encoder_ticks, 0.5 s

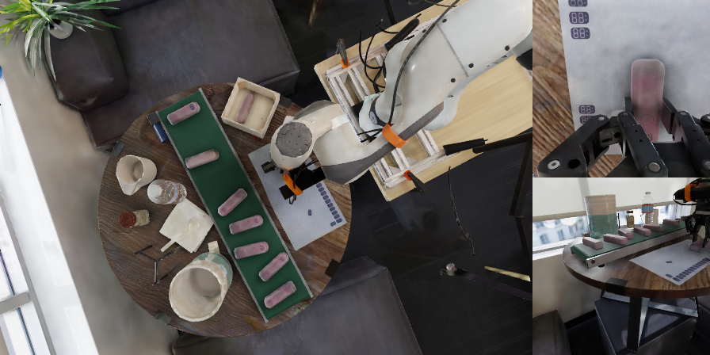R joints -1 -21 3 -148 0 127 91, 412 11 21, 0 0 -100, 100 3 0, 30. Camera 510 96 963, -3 -7 -100, -89 45 0
2033,1809,2083,369,2052,3495,3081,30

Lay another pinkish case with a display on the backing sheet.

2033,1808,2083,369,2052,3495,3081,44
